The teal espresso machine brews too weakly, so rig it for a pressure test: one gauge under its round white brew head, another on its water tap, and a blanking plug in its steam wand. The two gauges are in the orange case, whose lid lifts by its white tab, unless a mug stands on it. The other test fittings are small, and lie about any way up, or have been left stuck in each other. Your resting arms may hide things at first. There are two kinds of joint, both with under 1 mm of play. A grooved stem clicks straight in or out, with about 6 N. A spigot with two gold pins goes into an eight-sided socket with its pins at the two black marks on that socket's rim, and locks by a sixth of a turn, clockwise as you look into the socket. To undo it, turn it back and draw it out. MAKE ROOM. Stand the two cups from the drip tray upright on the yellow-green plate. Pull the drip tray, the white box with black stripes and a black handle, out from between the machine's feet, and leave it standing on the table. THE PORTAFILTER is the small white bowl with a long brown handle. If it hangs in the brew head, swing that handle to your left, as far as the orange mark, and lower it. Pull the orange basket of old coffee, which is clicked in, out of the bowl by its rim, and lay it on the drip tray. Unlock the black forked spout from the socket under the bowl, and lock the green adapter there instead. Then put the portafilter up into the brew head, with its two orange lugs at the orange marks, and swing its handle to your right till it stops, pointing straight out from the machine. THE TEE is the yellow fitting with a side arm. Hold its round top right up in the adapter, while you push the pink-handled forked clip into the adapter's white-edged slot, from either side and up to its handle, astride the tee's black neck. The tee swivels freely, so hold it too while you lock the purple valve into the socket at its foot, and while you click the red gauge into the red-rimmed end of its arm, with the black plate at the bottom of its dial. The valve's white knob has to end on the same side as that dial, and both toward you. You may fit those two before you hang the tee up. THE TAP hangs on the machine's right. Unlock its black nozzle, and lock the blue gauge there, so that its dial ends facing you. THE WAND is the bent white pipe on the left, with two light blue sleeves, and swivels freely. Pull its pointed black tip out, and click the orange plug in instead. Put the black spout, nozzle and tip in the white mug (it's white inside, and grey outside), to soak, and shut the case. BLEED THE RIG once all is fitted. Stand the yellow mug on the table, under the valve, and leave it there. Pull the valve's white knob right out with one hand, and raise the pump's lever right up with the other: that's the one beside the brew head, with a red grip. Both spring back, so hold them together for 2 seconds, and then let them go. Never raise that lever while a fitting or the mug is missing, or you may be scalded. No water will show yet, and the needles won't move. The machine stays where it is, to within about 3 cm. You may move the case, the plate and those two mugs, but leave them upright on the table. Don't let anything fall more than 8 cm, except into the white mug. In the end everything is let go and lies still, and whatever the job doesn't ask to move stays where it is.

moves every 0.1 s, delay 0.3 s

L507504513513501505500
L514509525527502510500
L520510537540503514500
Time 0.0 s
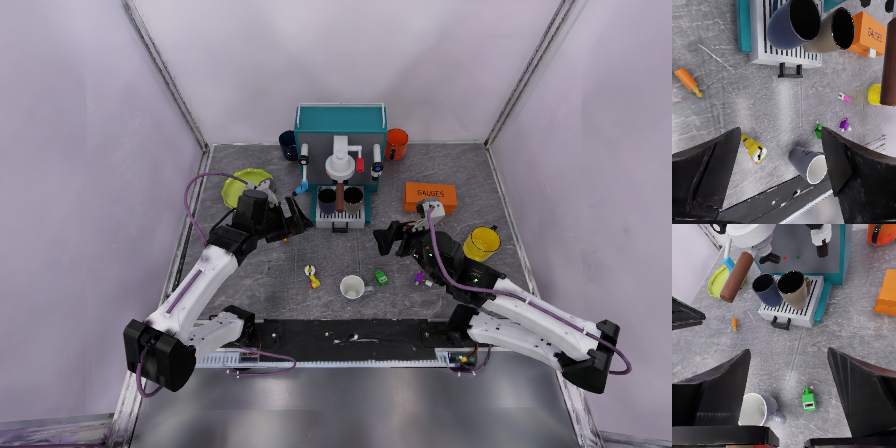C560 R530679349459526587589531533085 L467693359544564563584445496084

L522501548549503514500
L522488559556502513500
L523480563560502512500
L524474561562502511500
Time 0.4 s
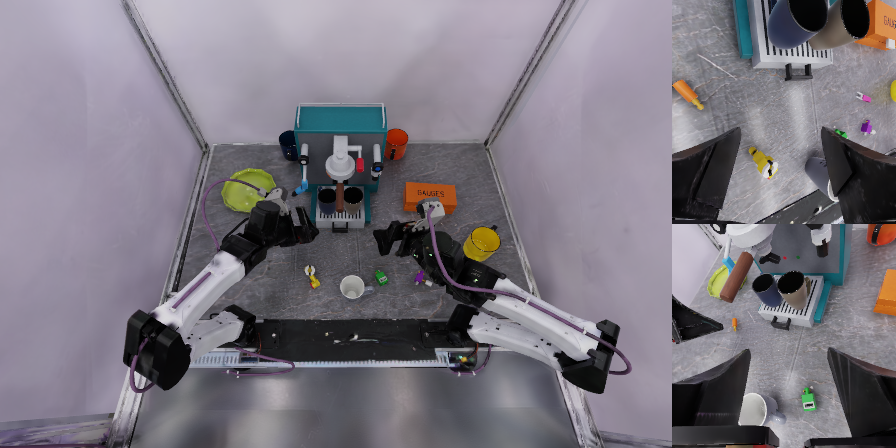C560 R530679349459526587589531533085 L471703361542559569588456484084

L526468559565503510500
L521462546554502506500
L515459533544501502500
L509456521534500498500
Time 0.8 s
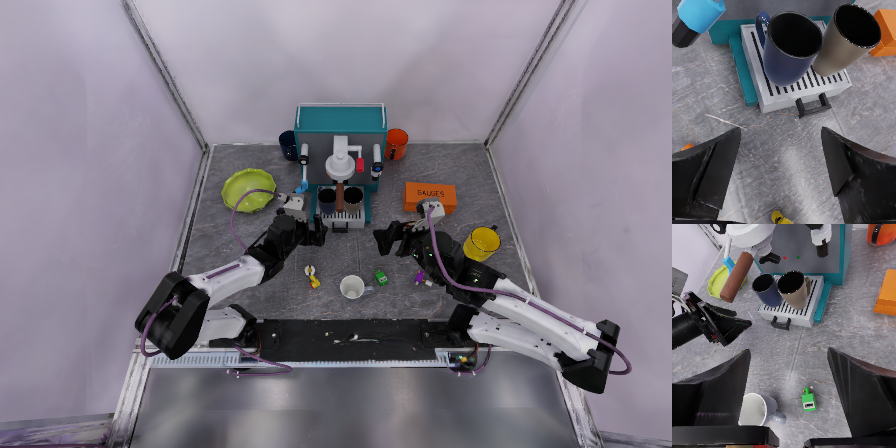C560 R530679349459526587589531533085 L477711373540537584592481465084

L504452513526499495500
L503456508519499494500
L502469505513499495500
L502478503508499496500
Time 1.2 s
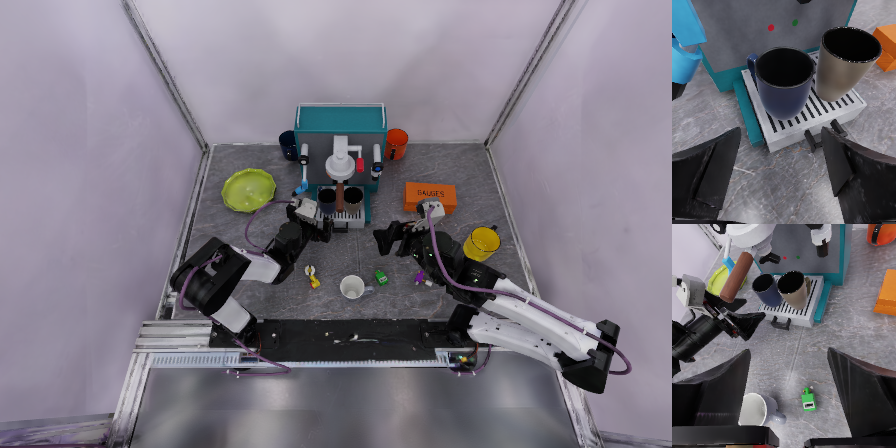C560 R530679349459526587589531533085 L481711381541515590591499459084

L501483502506500497500
L501487501505500497500
L501489501504500498500
L501492500
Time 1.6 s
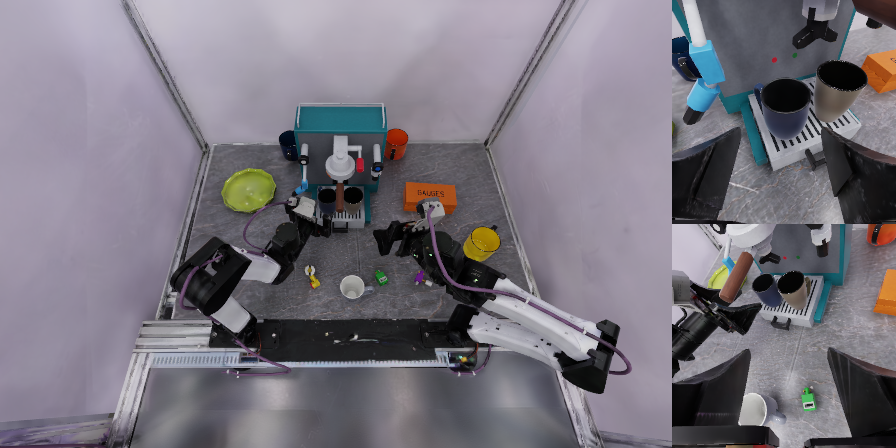C560 R530679349459526587589531533085 L481705383541505591591501459084

L501497500
hold
hold
hold
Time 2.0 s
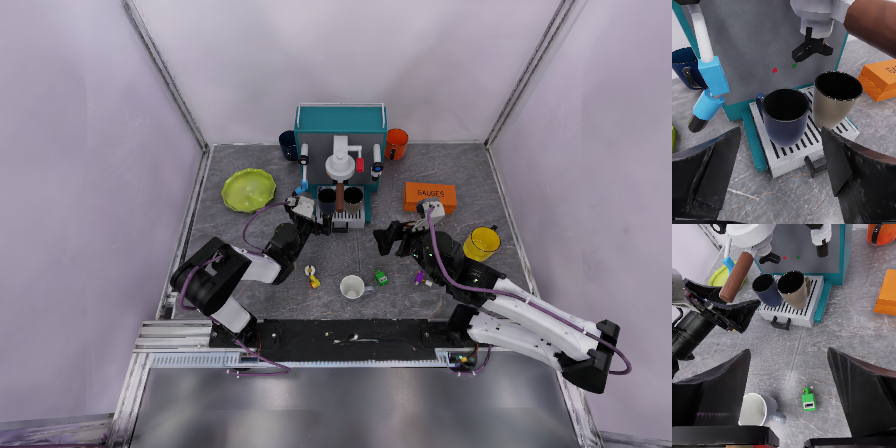C560 R530679349459526587589531533085 L481702383541500591591501459084

hold
L506506510499500499500
L510511518
L512513522
L512512523
L510506519501501497500
L509502519501501496500
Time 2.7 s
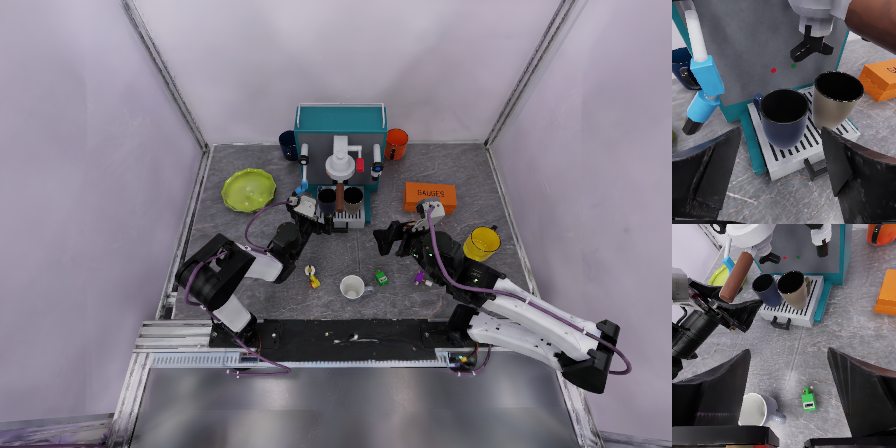C560 R530679349459526587589531533085 L483704385541501591591501459084

L506501515501500497500
L505501514501501497500
L505501512501501497500
L505503513
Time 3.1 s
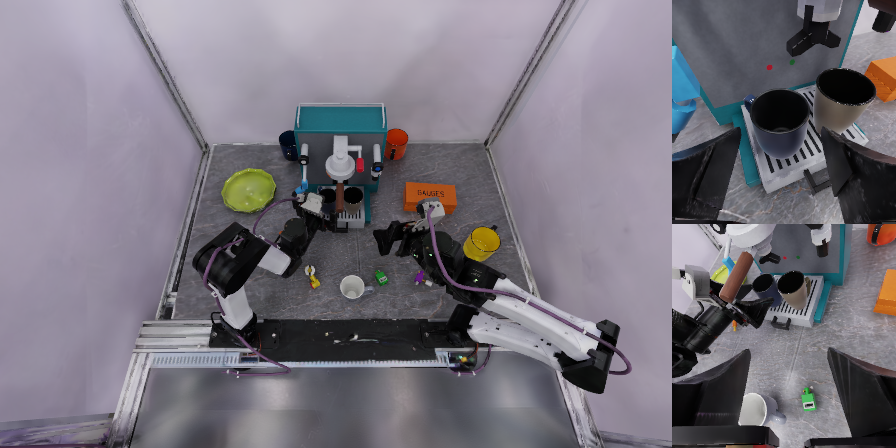C560 R530679349459526587589531533085 L486708390540502592592501460084

L505504513
L505504512
L505503512
L505502509
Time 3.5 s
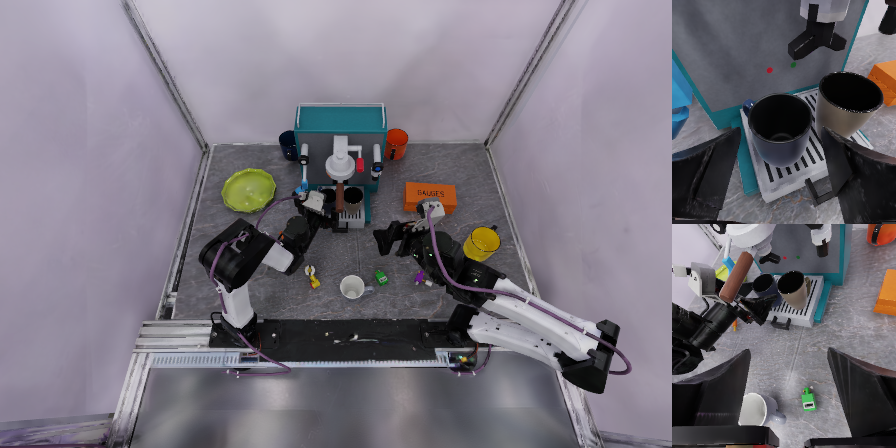C560 R530679349459526587589531533085 L487709392540501592592501460084

L503501507
L502500506
L502500505
L502501505
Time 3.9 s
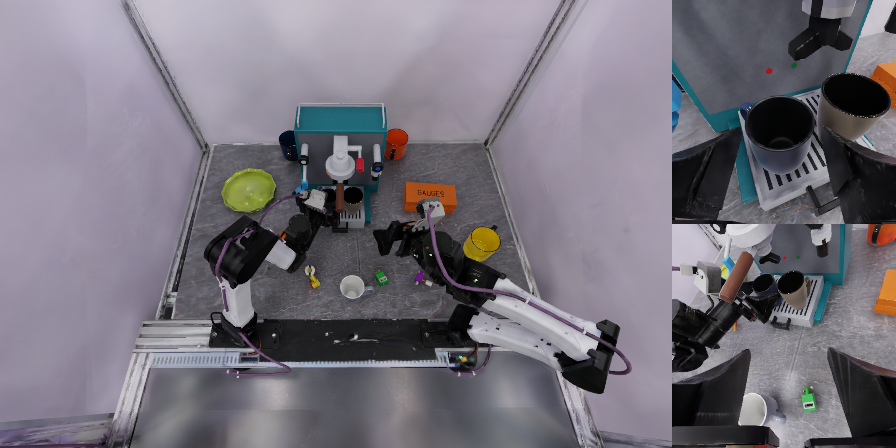C560 R530679349459526587589531533085 L488710394540501592592501460084

L502501505
L502501504
L502501502
hold
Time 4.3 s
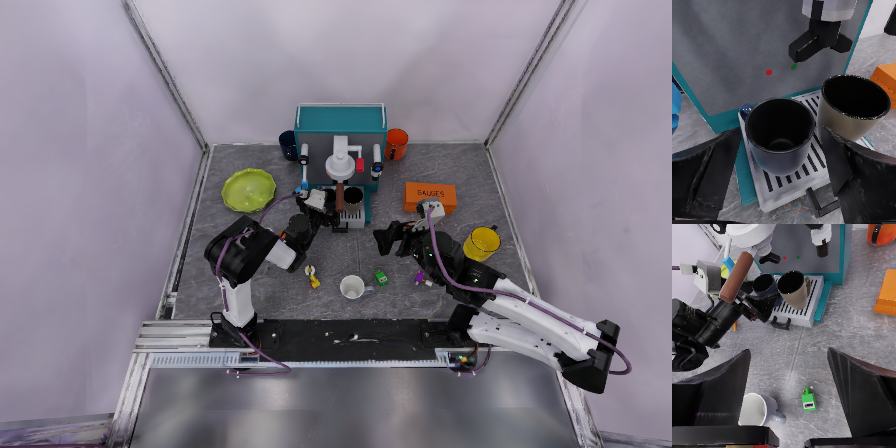C560 R530679349459526587589531533085 L488709395540500592592501460084

hold
hold
hold
L499500500500500500460
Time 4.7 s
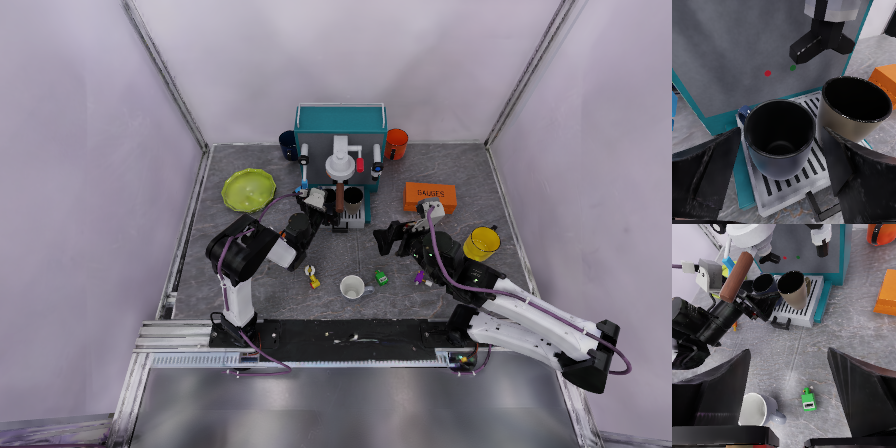C560 R530679349459526587589531533085 L488710395541500591591499459084

L499500500500500500460
L499500500500500500460
L500500500500500501460
L500500500500500500460
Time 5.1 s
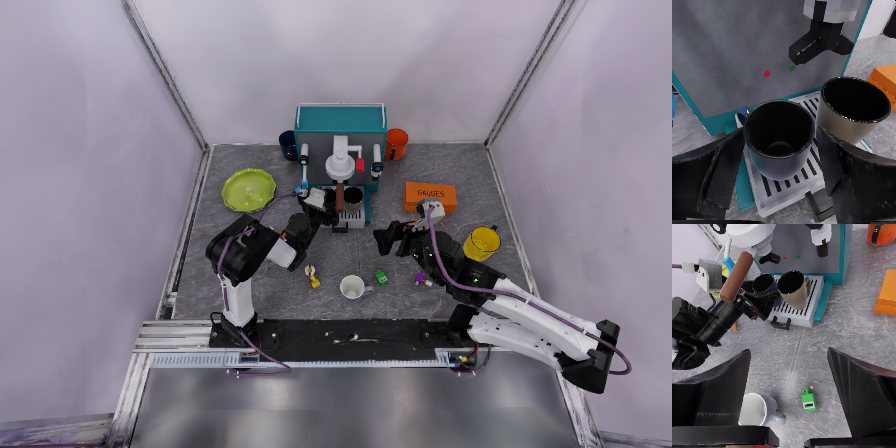C560 R530679349459526587589531533085 L489710395541500591591499459069

L500500500500499500460
hold
hold
hold
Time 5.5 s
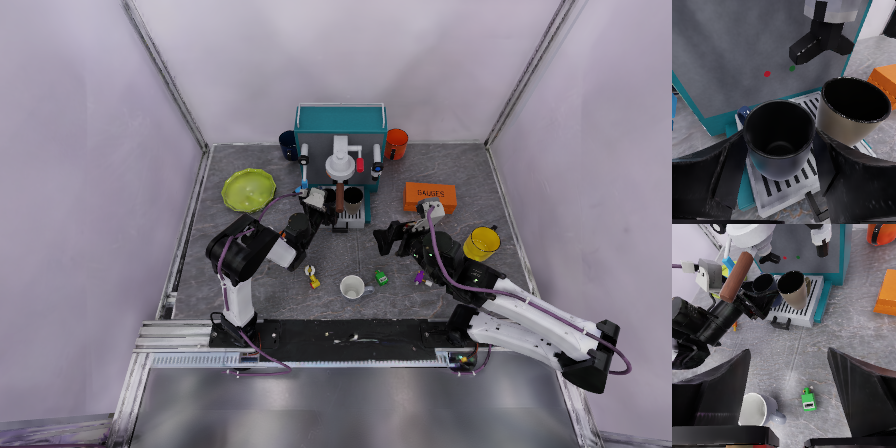C560 R530679349459526587589531533085 L488710395541500591591499459064

hold
L500490493500502501490
L501479485500505501490
L502479472500509501490
L502479460501513500490
L495484454501516500490
L491490451500519501490
L486489451500520501490
L476485464502517500490
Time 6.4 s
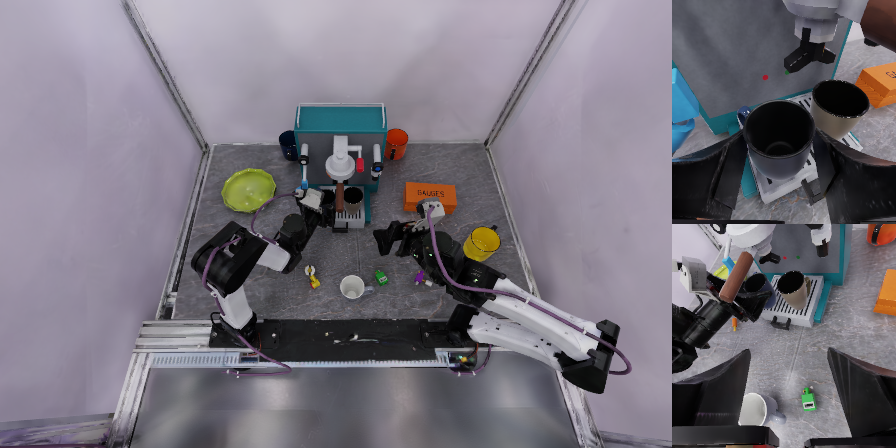C560 R530679349459526587589531533085 L487705389545500589589499455064

L467485475502513500490
L463489483501511500490
L474497484499510501490
L476499486499510501490
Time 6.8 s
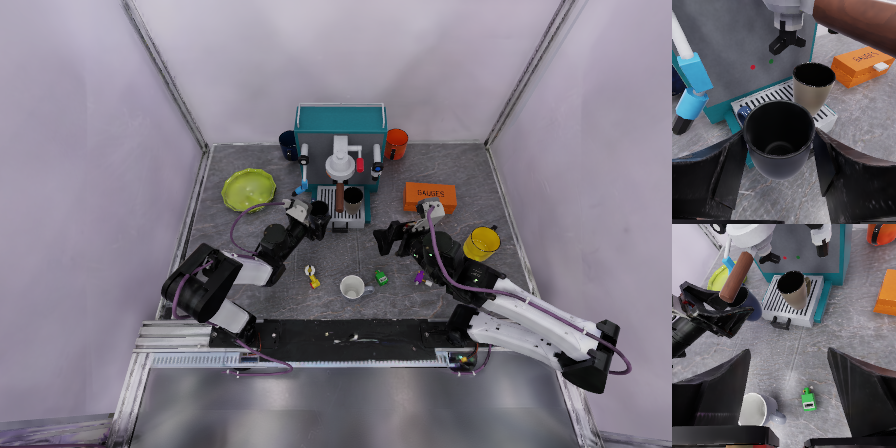C560 R530679349459526587589531533085 L480701378557500582582499443064

L475501489498510502490
L467501492498509501490
L473500492498507501490
L477499493499508501490
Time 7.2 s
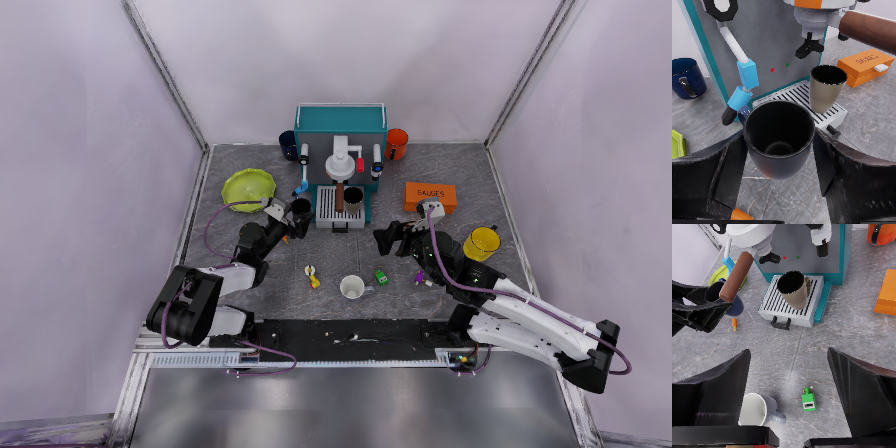C560 R530679349459526587589531533085 L469697377560498580580500440064

L478499496499509500490
L470496501500508500490
L474494503501506500490
L478494508501507500490
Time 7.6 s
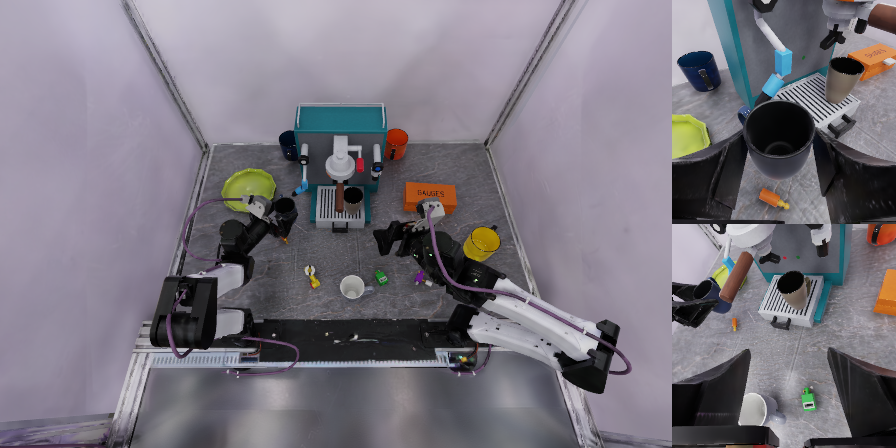C560 R530679349459526587589531533085 L457697378561500580580499439064

L479495511502507500490
L472497517502506500490
L476496514503504500490
L481495517504504501490
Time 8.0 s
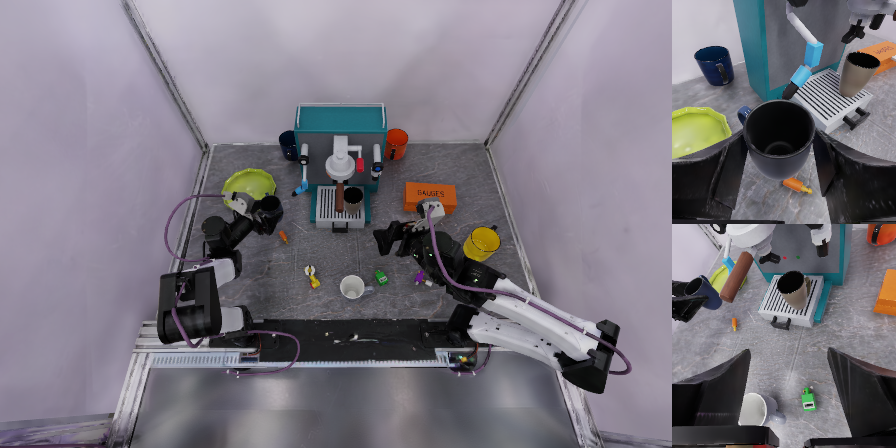C560 R530679349459526587589531533085 L446698381561501579579497439064

L484496521505505501490
L479499528504503501490
L481499523504502501490
L485501524504501501490
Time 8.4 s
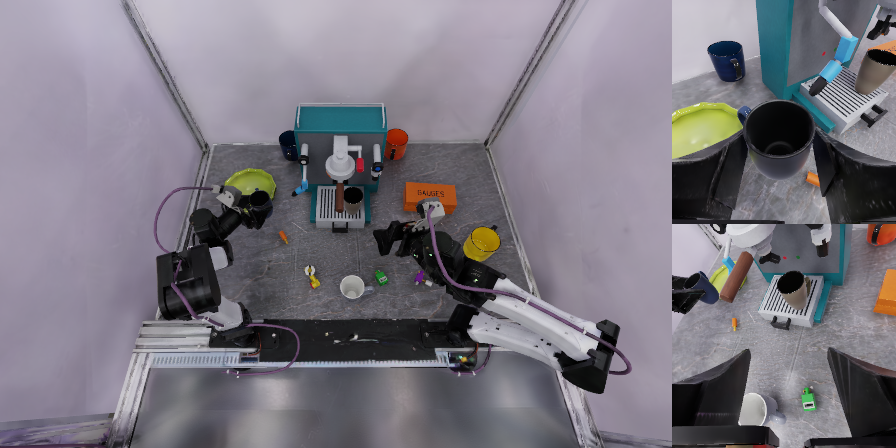C560 R530679349459526587589531533085 L437699388562501578578496438064

L488501527504501502490
L486505536504501501490
L488504529
L492506530503499501490
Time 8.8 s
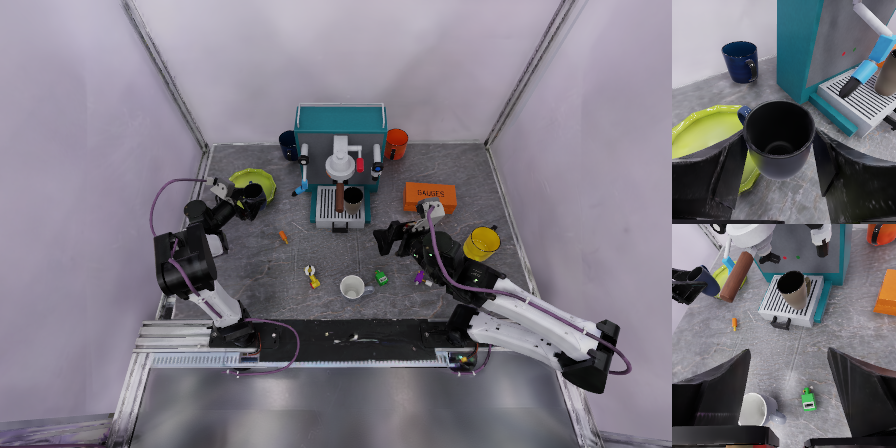C560 R530679349459526587589531533085 L431702396561501579579496439064

L495507531503498501490
L496505531503498501490
L496508532502497501490
L500507528502497501490
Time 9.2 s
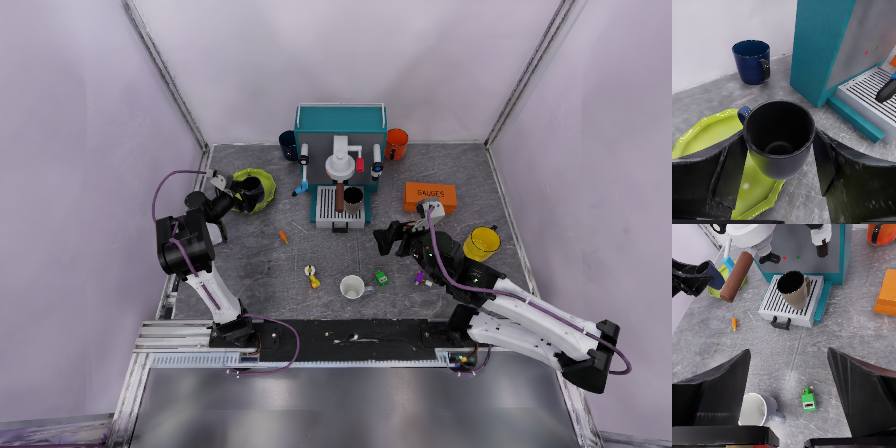C560 R530679349459526587589531533085 L427706406561501579579496439064

L500506527502498501490
L500505523502498501490
L500506517502498501490
L500506511502498501490
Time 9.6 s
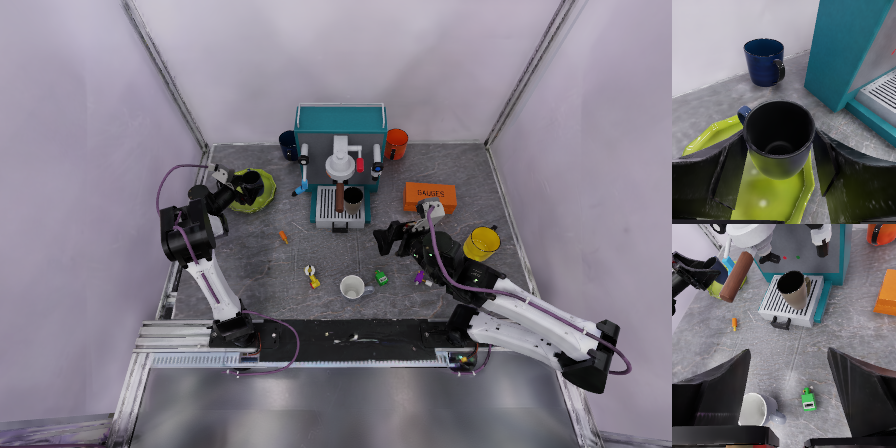C560 R530679349459526587589531533085 L425710416560501580580497440064

L502505508502499501490
L502504507503499501490
L502501507504499502490
L502500507504499502490
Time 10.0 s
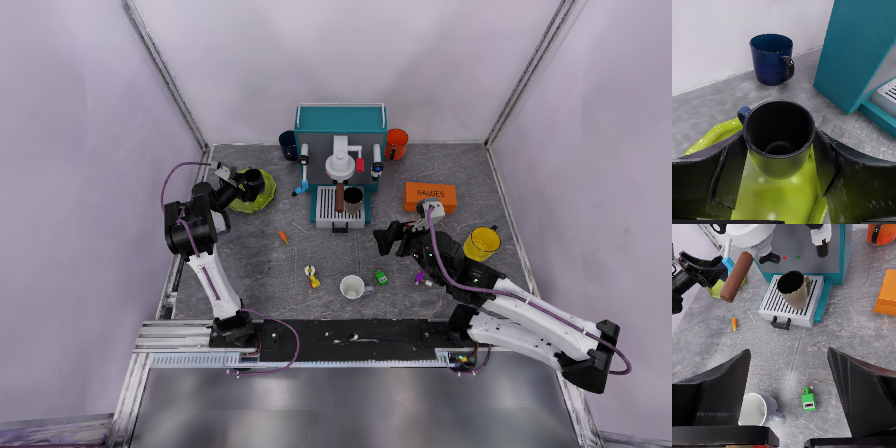C560 R530679349459526587589531533085 L425714420558501581581496442064

L502500507504499502490
L502498506504500502490
L502496505504500502490
L502494504504500502490
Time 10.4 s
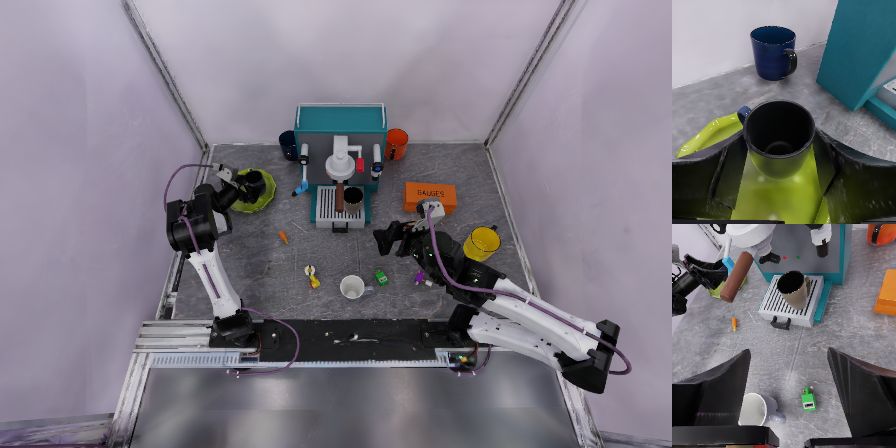C560 R530679349459526587589531533085 L425717421558502582582495442064

L502492503504500502490
L502492503504500502490
L502493503504500501490
L502493503503500501490
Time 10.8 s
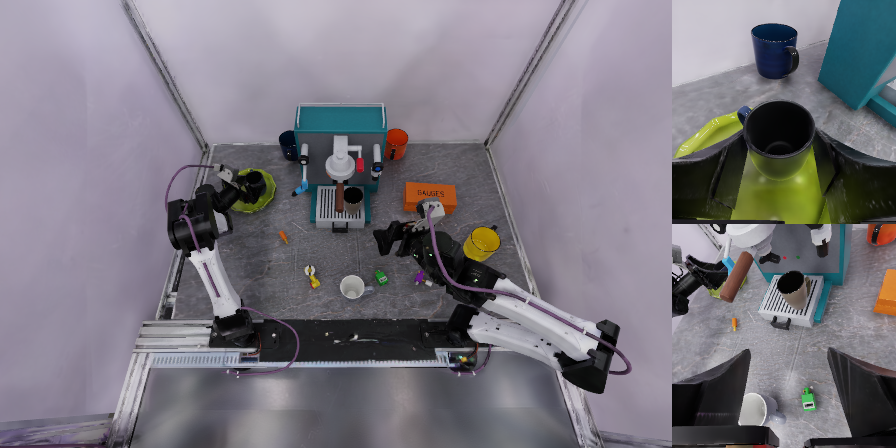C560 R530679349459526587589531533085 L424719422558502582582495443064

L501495503
L500498501
hold
hold
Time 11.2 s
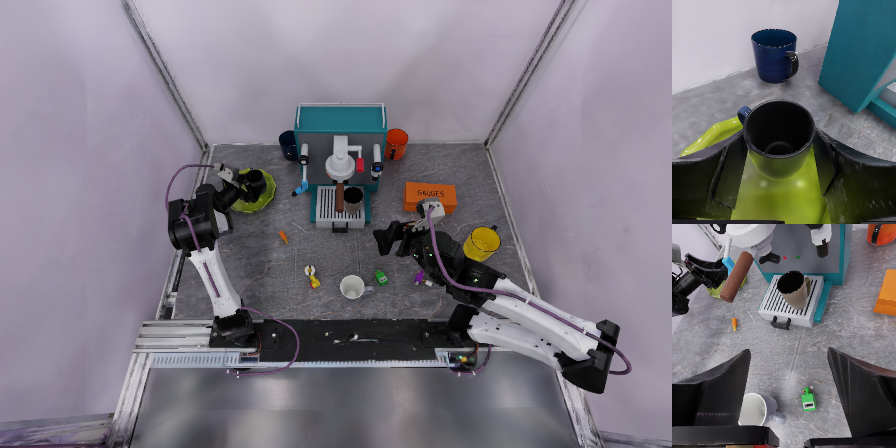C560 R530679349459526587589531533085 L425717422558500582582498442064

L500503500
L500506500
L500508499
L500511499
L500512499
L500511499
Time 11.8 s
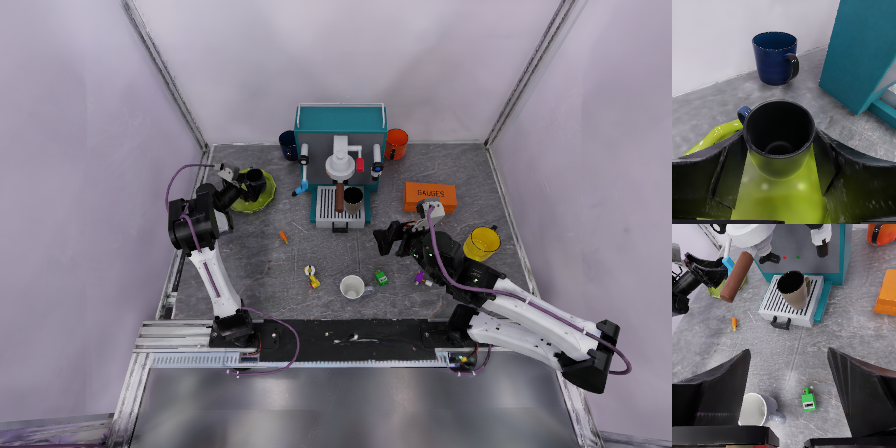C560 R530679349459526587589531533085 L425717423558499582582498442064

L500511499
L500512499
L500514499
L500514499
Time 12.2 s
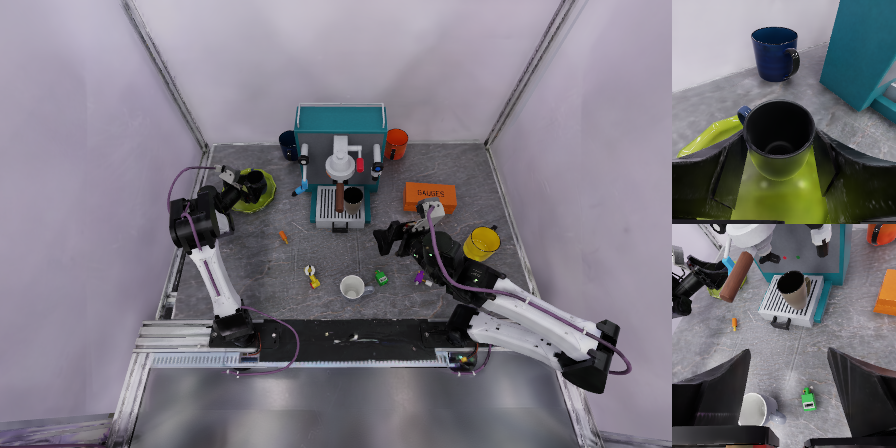C560 R530679349459526587589531533085 L425719423558499582582499442064

L500515498496500499490
L501515498496500499490
L501515497495500499490
L501515497495500499490
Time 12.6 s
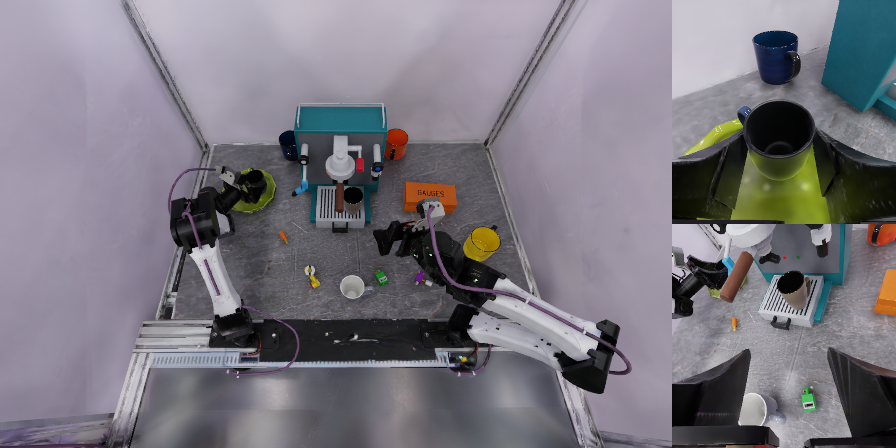C560 R530679349459526587589531533085 L425719423558497582582502442064

L500515497494500499490
L501515497494500499490
L500500500500500500490
hold
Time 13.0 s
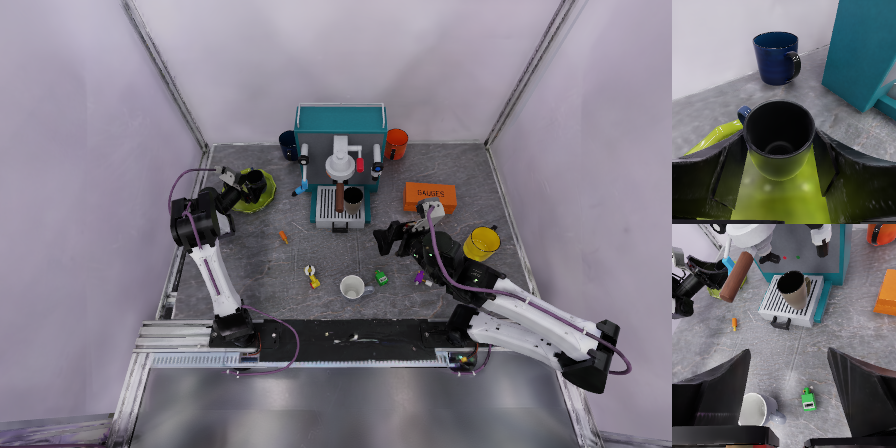C560 R530679349459526587589531533085 L425719423558496582582502442064

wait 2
L500500500500500500520
L500500500500500500520
L500500500500500500519
hold
L500497500
L500497500
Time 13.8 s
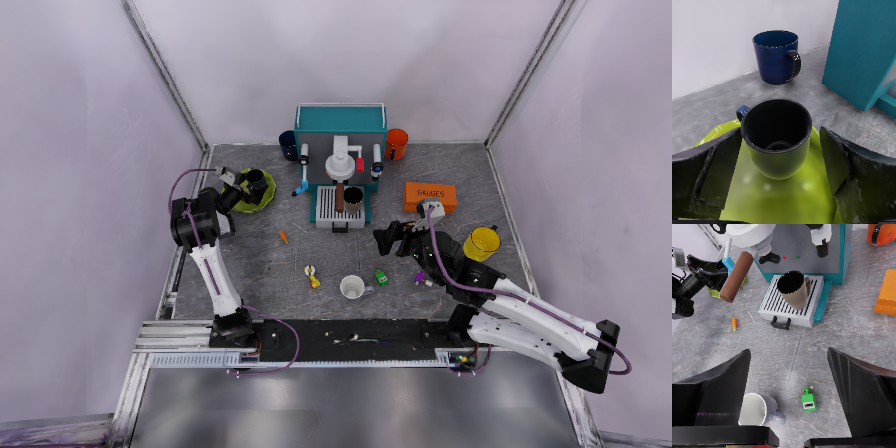C560 R530679349459526587589531533085 L425719423558497582582502442082

L500497500
L500497500
L500497500
L500497500
L500497500
L500497500
L500497500
L500497500
L500497500
L500498500
L500498500
L500497500
L500498500
L500498500
L500498500
L500498500
L500498500
L500498500
L500498500
L500498500
L500498500
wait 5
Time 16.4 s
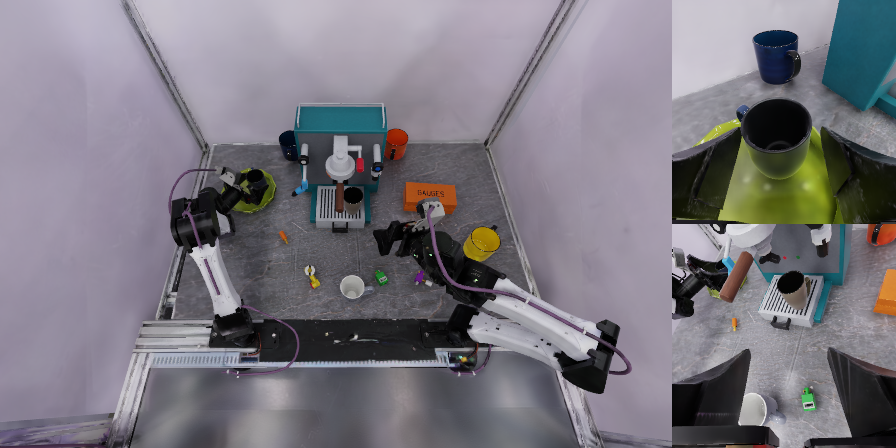C560 R530679349459526587589531533085 L425719423558496582582503442083

L494495492
L489489483
L484485475
L481483471
R501500500 L482482470499500499500
R501499500 L488482468498500497500
R503498500 L501477469497499495500
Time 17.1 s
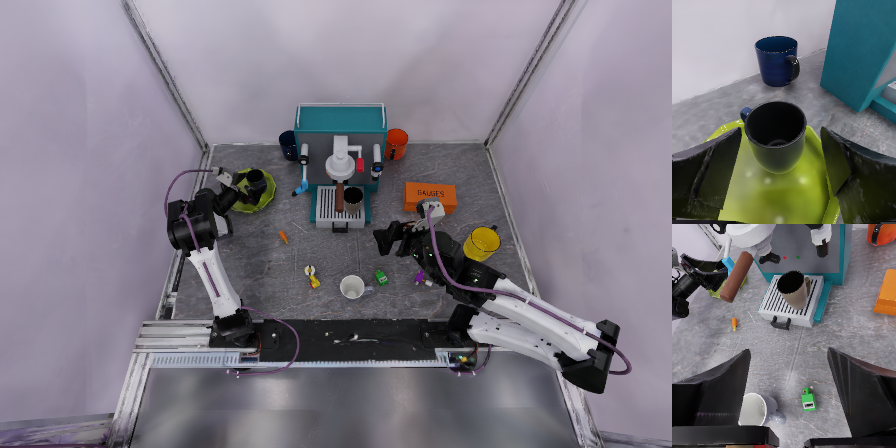C560 R530679349459526587589531533085 L423715420556496583583504444083

R503497499500501500500 L509473471496497493500
R504497499 L514470474496494491500
R504497500 L510482482495494492500
R506496501 L512488483493493490500
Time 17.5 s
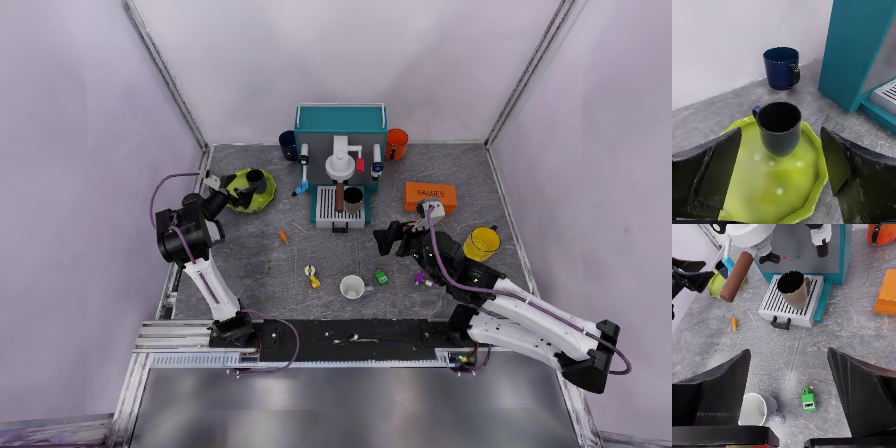C560 R530679349459526587589531533085 L419706411554493584584504446083

R507494500500502500500 L513493482491492489500
R507491500 L516491477490490488500
R505490499 L512492483492491491500
R506488500501502501500 L512493483493490491500
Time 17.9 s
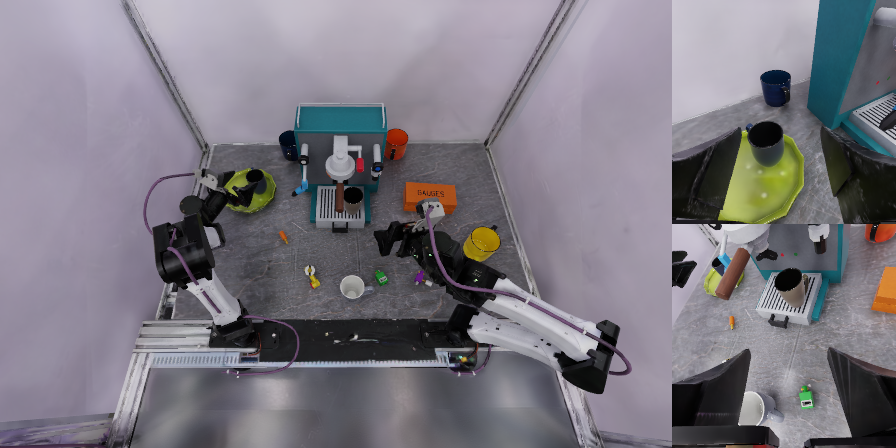C560 R531680349460528587590530532085 L423693404549489586587501450083

R507485500502502502500 L513502482490489490500
R508484501502503502500 L518506476488489489500
R508484501502503502500 L513506482490491492500
R508484501502503502500 L512506483491490493500
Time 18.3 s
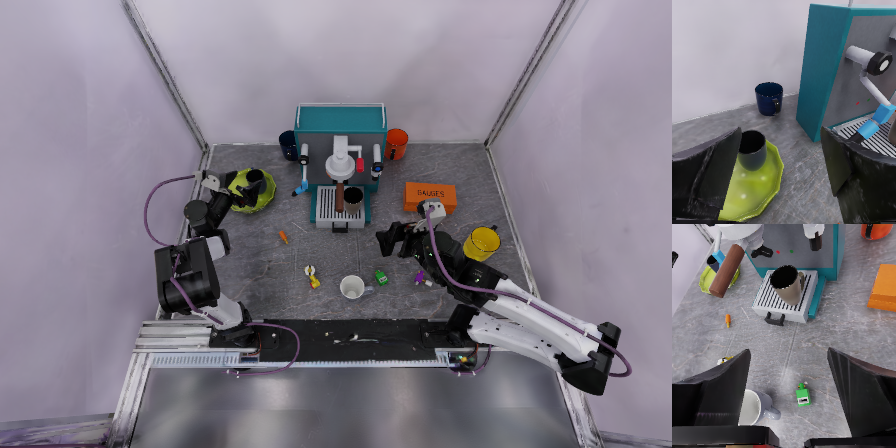C560 R532680349461529587590529531085 L429684397543485589590496456083

R509485501502503502500 L514514482488488493500
R510485502502504502500 L521519476486488492500
R509485502502503502500 L514517482489490494500
R508484501502503502500 L510518484489488495500
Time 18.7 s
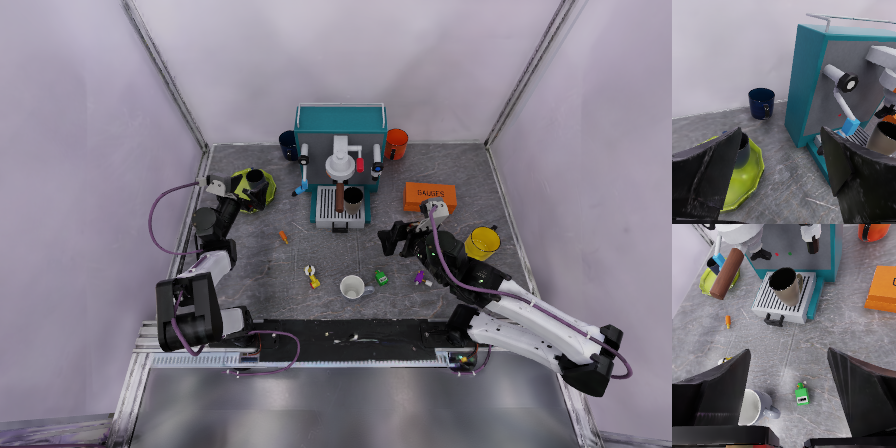C560 R533679349461529588591530530085 L436677390536483592592490462083

R509485501502503502500 L512527485486487496500
R509484501502503502500 L520529478485487496500
R508485501502503502500 L513523482488489498500
R508485501502503501500 L508524485489486500500
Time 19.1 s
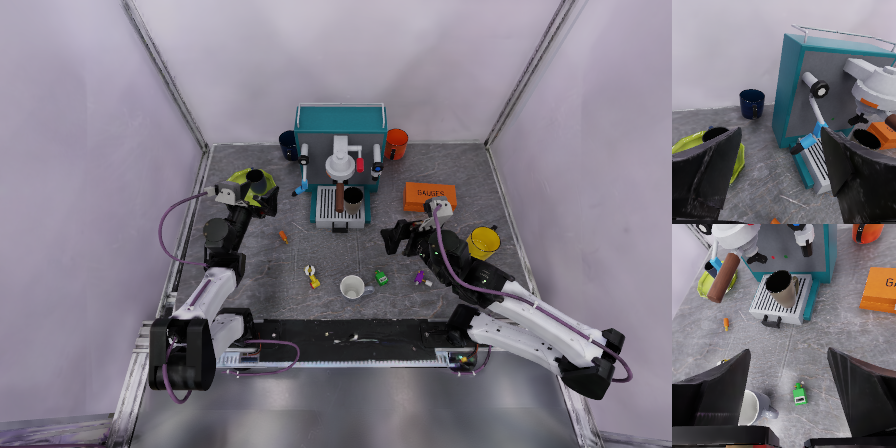C560 R535678349463528588591530529085 L445673381529482594593484468083

R508486500502503501500 L510531487487485502500
R509485501502503501500 L521534481486485503500
R509486501502503502500 L513531486488487504500
R509485501502504502500 L507526487490484505500
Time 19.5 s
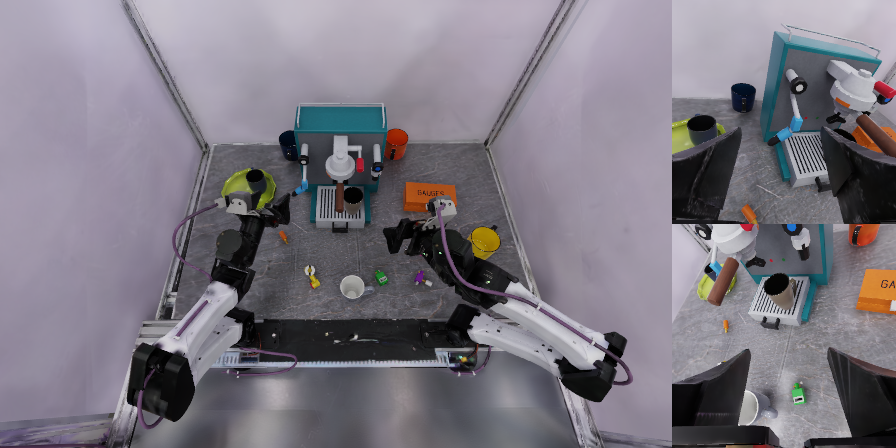C560 R536677349464528589591530528085 L453672373523482596594477473083

R509485501502503502500 L507525487491482506500
R509484500502503502500 L520525481491484507500
R509485501502503502500 L516520487493487507500
R508485500502503502500 L513515491494484506500
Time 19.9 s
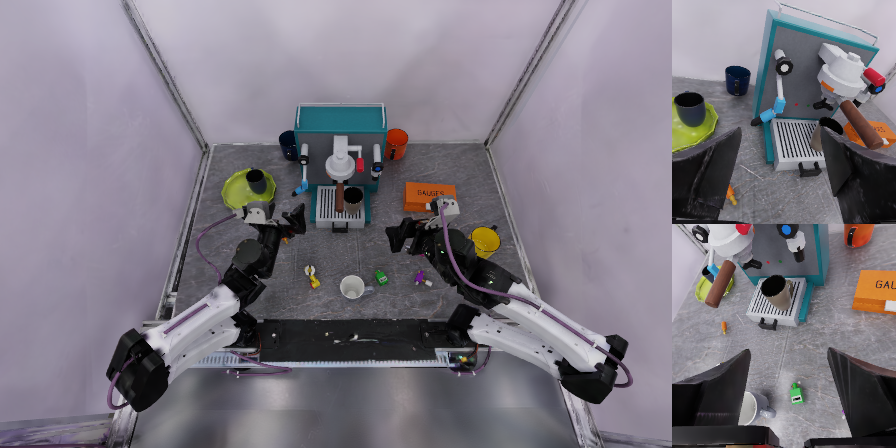C560 R538676349465528590592530526085 L462675366517489598595474481083

R509486500502503501500 L516508492497483504500
R510485500501503501500 L528504487498485503500
R509485501502503501500 L522504490498488503500
R509485501502503502500 L520510496498487504500
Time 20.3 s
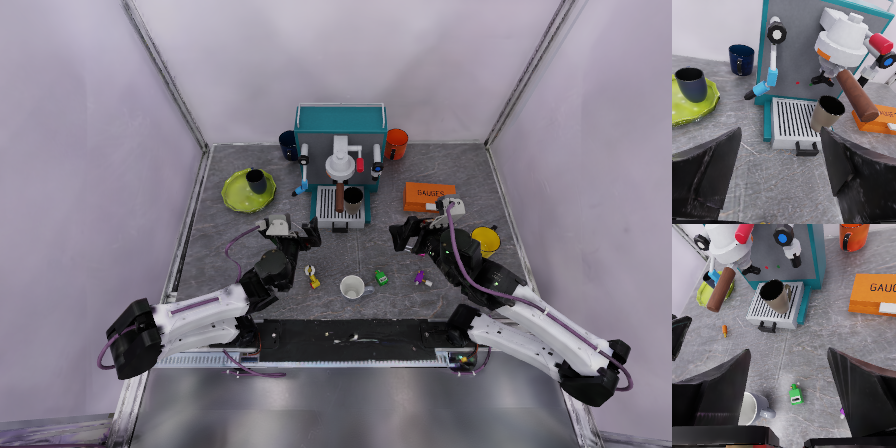C560 R540674349466527590592531525085 L470682360510497599597479490083

R509487500502503501500 L522511499498487504500
R510486499502503501500 L534515499498488505500
R508486499502503502500 L529515499498492506500
R509485500502503502500 L526520505498493507500
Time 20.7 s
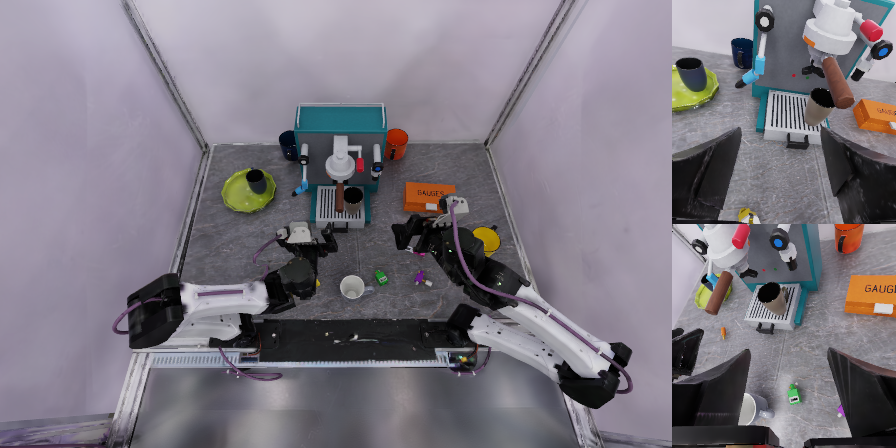C560 R542672349468527591592531523085 L479684356501499600598481499083

R510486500502503501500 L524518512499492505500
R511485501502504501500 L534523517498493507500
R508485500502503502500 L527524514498495508500
R508486500502502502500 L522524518498497508500
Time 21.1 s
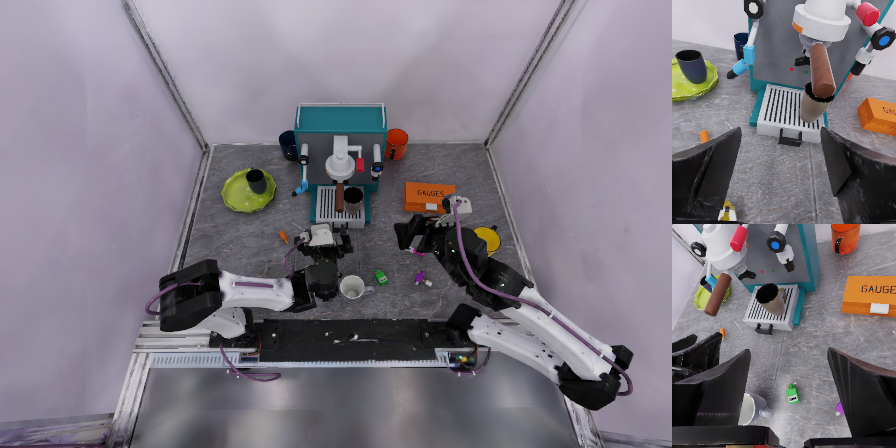C560 R543671349469527591593531522085 L488688356494501600599484507083

R508487500502502501500 L519524525499497508500
R509487499502502501500 L523528533499497509500
R506486498 L524532537499499510500
R506487498502501501500 L522530535499501510500
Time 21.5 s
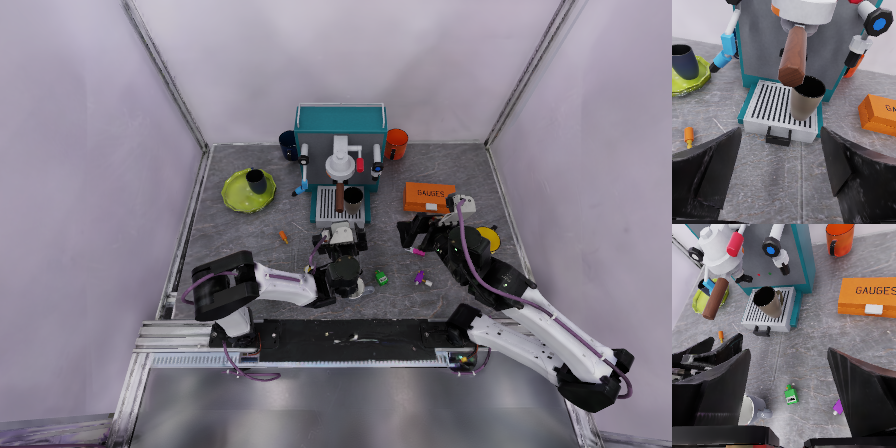C560 R545670349472526592593531520085 L497692360490501599599488510083

R505487499 L520524532500502508500
R504488499 L517519525500503507500
R504488499 L515518521500503506500
R504489499 L512517519500504507500
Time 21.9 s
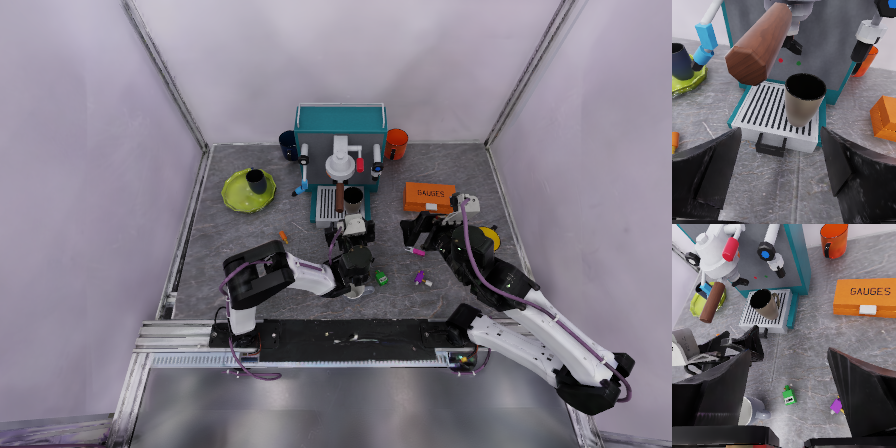C560 R547669349473526593593531518085 L502699369484501599599494516083

R503489498 L512517519499503506500
R502488498 L510518518499503507500
R502488498 L509518516499503507500
R502488498502500502500 L509518514499503507500
